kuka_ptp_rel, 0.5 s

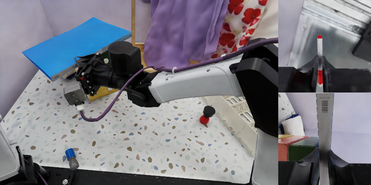R joints 61 113 73 35 -15 -92, 281 223 242, 24 97 -9, 2 9 100, 18. L joints 126 78 60 -75 25 106, -93 504 132, 36 23 -91, 37 -93 -8, 8. Camera -111 8 568, 66 4 -75, 8 -100 2

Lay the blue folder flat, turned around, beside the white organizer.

R: PTP_REL {A1 0.04, A2 2.67, A3 -1.95, A4 2.58, A5 0.06, A6 0.63}
R: GRIP(0.0)
L: PTP_REL {A1 0.02, A2 0.03, A3 -0.07, A4 0.43, A5 0.20, A6 -0.13}
L: GRIP(0.0)
